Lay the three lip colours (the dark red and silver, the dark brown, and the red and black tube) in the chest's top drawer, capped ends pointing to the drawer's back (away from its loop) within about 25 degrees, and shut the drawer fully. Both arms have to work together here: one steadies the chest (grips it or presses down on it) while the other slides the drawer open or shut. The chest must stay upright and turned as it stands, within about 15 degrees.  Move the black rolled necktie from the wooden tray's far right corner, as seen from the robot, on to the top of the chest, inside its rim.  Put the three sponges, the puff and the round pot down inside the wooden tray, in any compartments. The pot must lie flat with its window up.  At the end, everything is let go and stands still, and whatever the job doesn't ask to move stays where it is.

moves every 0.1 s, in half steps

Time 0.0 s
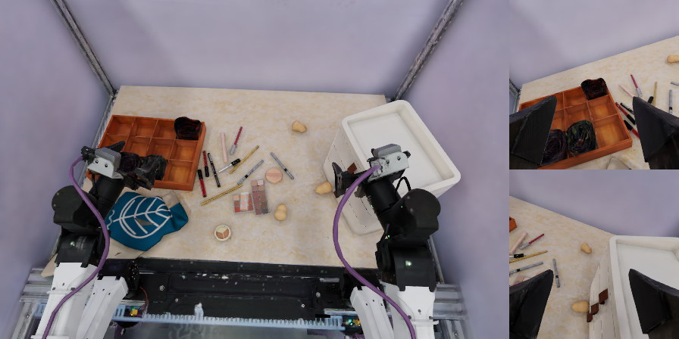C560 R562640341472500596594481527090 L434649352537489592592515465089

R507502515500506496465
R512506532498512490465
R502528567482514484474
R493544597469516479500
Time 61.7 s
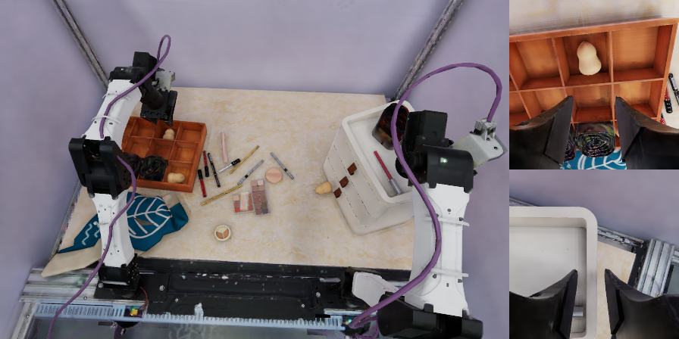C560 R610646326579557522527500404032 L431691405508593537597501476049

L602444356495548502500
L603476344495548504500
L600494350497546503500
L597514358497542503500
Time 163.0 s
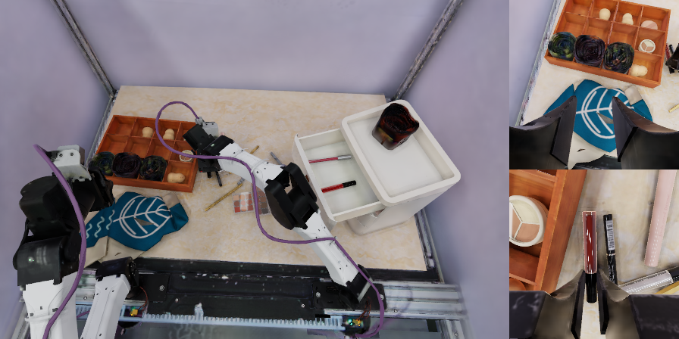C560 R465719380478583551597515519013 L410658334488543590599500513040

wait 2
R509490491498502496490
R517478484496502495490
R523458474497500493490
R531438466497496493490
R533408450499488494490
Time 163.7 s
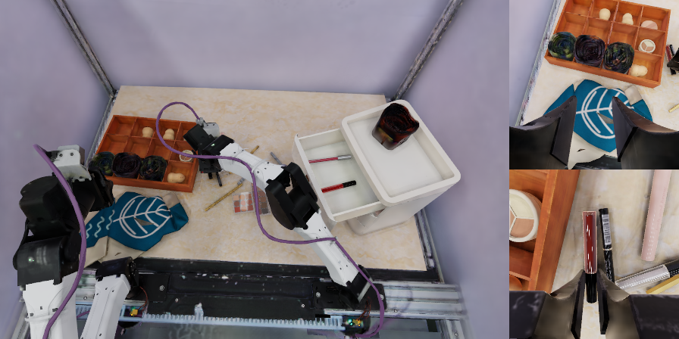C560 R467719378480585549598513518013 L410658334488543590599500513040

R533380437501482497490
R546352416507472501490
R556338400508464503490
R586344385509452496490
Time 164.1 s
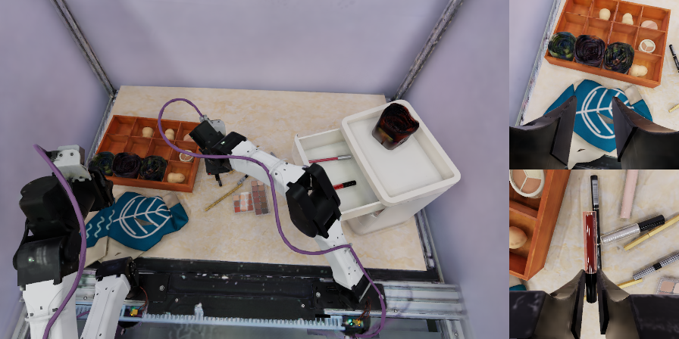C560 R473705369477585548596512524013 L410658334488543590599500513040

R601350389511444491490
R621366398514430478490
R632380408518420468490
R642390421523406459490
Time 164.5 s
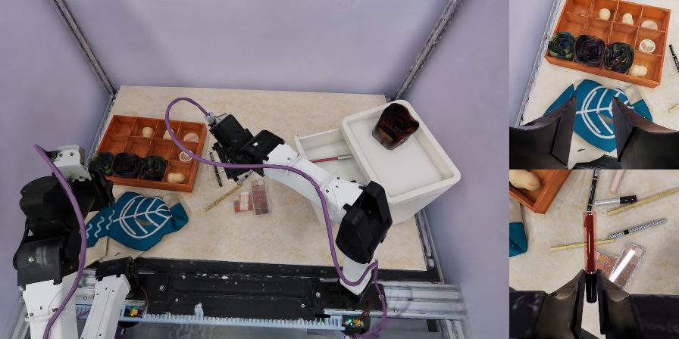C560 R489678354465581547584505554013 L410658334488543590599500513040

R653398430524398452490
R660402442526392447490
R661406448527388444490
R660412455526386447490
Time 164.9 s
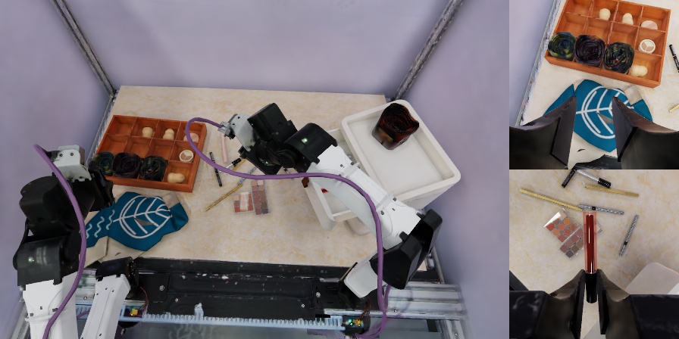C560 R512662348462582543551480584013 L410658334488543590599500513040

R656408461527386453490
R658418480527394462490
R657432489526398469490
R641476501522412475490
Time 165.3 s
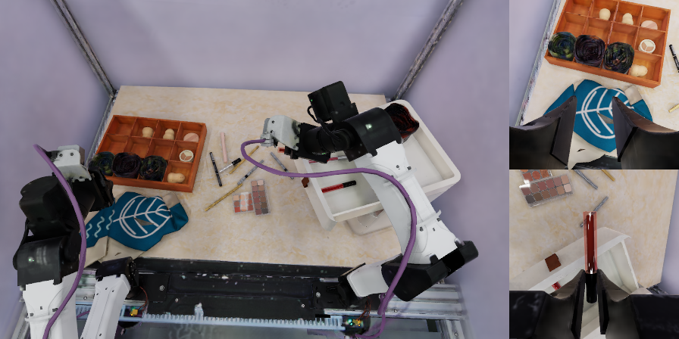C560 R535650350461583540515463592013 L410658334488543590599500513040

R619512506520422480490
R584530491511434486490
R559534476506446493490
R532518468503458497490
